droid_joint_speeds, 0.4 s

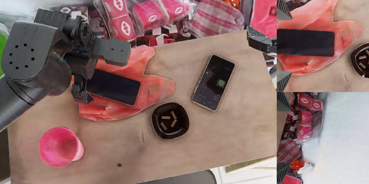R joints 3 -15 -20 -138 12 73 49, 488 -340 167, 78 22 -58, 28 -96 1, 108. L joints -54 37 -65 -106 -28 37 -96, 420 103 84, -4 -8 -100, -91 41 0, 108. Camera 168 31 782, 28 -4 -96, -16 -99 0

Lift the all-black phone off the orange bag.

[0.00, 0.00, 0.00, 0.00, 0.00, 0.00, 0.00, 0.00, 0.05, -0.01, -0.04, 0.25, 0.26, -0.28, 0.34, 0.13]
